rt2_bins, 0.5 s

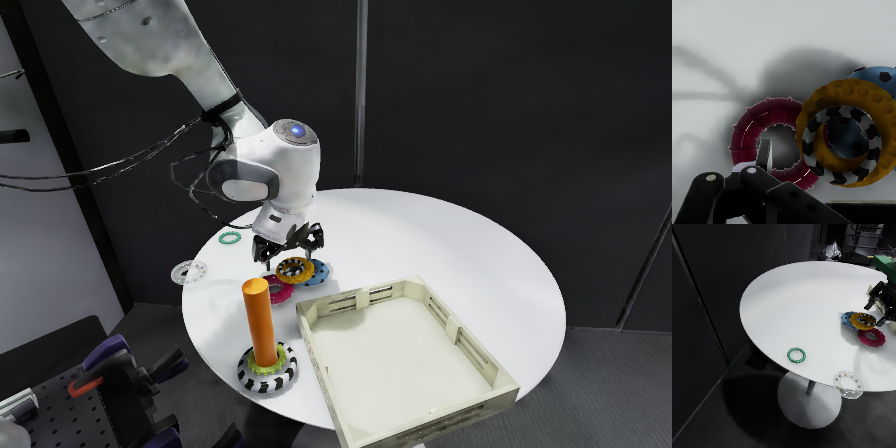R 547 55 71, 11 31 -94, 93 -36 -1, 88. Camera 185 -484 536, 60 63 -49, 72 -69 0

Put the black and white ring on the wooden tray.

0 128 128 128 128 128 128 0
